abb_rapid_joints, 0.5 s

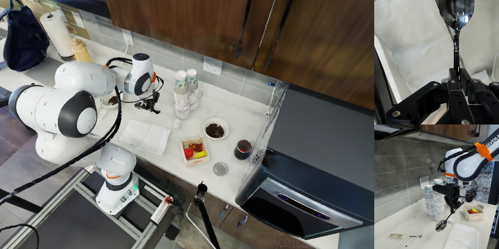R joints 10 -22 4 -156 2 133 109, 365 90 192, -1 -1 -100, 99 -12 -1, 12. Camera -139 -475 1106, 47 31 -82, 56 -83 0
MoveAbsJ [10.2,-22.5,4.0,-155.8,2.1,132.6,108.9], vmax, fine, tool0;
g_MoveTo 11.9;

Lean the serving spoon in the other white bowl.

MoveAbsJ [15.6,-10.4,9.4,-147.0,2.4,136.8,106.0], vmax, fine, tool0;
g_MoveTo 0.0;
